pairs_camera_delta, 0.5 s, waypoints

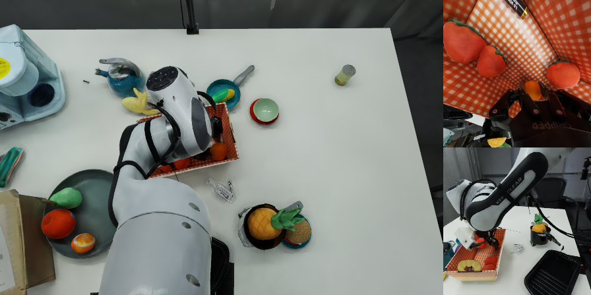R -22 5 785, 27 40 88, 50 -83 23, 45. Camera 782, 0 -29 -96

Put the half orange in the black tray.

position x=-1 y=+1 z=-4 rotation rx=+0.0 ry=+0.0 rz=+0.1 grip=-40
